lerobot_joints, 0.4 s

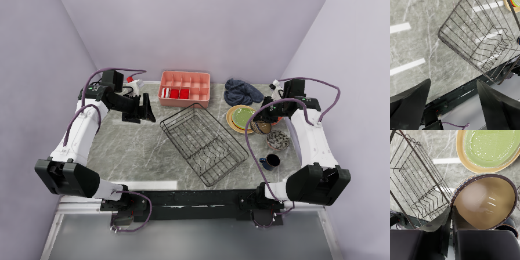R joints -9 79 76 -56 -24 6, 312 -278 228, 53 34 -77, 0 -91 -40, 5. L joints -6 85 87 -66 26 -5, 293 200 249, 35 -48 -80, -22 -87 43, 85. Camera -126 10 857, 51 -2 -86, -1 -100 2
{"right_j1.pos": -8.8, "right_j2.pos": 78.9, "right_j3.pos": 76.4, "right_j4.pos": -56.4, "right_j5.pos": -24.4, "right_j6.pos": 5.6, "right_grip.pos": 5, "left_j1.pos": -6.5, "left_j2.pos": 84.7, "left_j3.pos": 87.1, "left_j4.pos": -66.3, "left_j5.pos": 25.9, "left_j6.pos": -4.6, "left_grip.pos": 98}

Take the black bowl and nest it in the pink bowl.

{"right_j1.pos": -12.6, "right_j2.pos": 81.5, "right_j3.pos": 70.5, "right_j4.pos": -54.3, "right_j5.pos": -12.1, "right_j6.pos": -5.4, "right_grip.pos": 0, "left_j1.pos": -5.5, "left_j2.pos": 85.4, "left_j3.pos": 89.1, "left_j4.pos": -71.6, "left_j5.pos": 21.6, "left_j6.pos": 0.4, "left_grip.pos": 99}
